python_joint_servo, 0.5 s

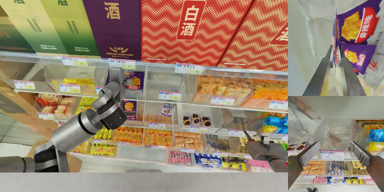R joints 119 -26 -29 84 -66 -72 -17, 357 -584 191, 92 -7 -38, -8 -100 0, 60. L joints -106 -113 150 -85 43 76 37, 569 98 400, 85 -12 -52, -52 5 -86, 5. Torso joints 333. Base. Camera 84 2 904, 59 0 -81, 0 -100 0
right.servo_j([2.076, -0.461, -0.513, 1.462, -1.158, -1.253, -0.299])
right.gripper.move(0.060)
left.servo_j([-1.851, -1.971, 2.626, -1.492, 0.757, 1.329, 0.641])
left.gripper.move(0.005)
torso.move(0.333)
base.move(0.000, 0.000, 0.000)

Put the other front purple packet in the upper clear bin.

left.servo_j([-1.851, -1.971, 2.626, -1.492, 0.756, 1.331, 0.641])
left.gripper.move(0.015)
